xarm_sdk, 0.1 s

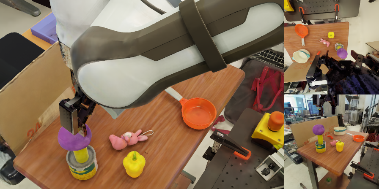R 513 134 213, 3 1 -100, 0 100 1, 88. Camera 218 385 743, 39 -50 -77, -79 -61 0
arm.set_servo_cartesian([512.6, 134.2, 213.2, 179.7, 1.8, -179.8])
arm.set_gripper_position(848)

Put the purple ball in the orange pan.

arm.set_servo_cartesian([556.6, 162.1, 198.3, 180.0, 0.0, -179.8])
